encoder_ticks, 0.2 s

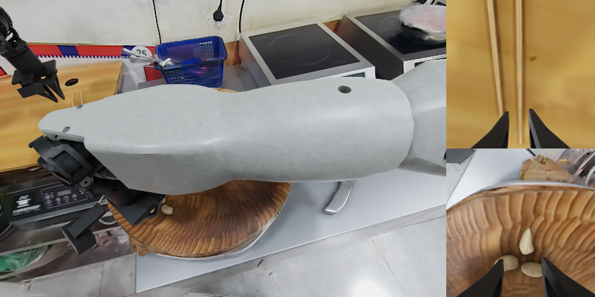R joints -59 -13 95 106 31 -40 86, 322 169 169, 1 2 -100, 56 83 3, 35. L joints 70 60 -89 -63 -29 -53 57, 641 544 176, 0 0 -100, -50 87 0, 18. Camera 198 -15 555, 57 9 -81, 7 -100 -6
1373,1901,3124,3258,2403,1597,3028,35,2849,2733,1032,1336,1721,1446,2695,18

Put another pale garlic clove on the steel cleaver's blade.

1370,1915,3126,3253,2407,1596,3029,35,2849,2733,1032,1336,1721,1446,2695,18
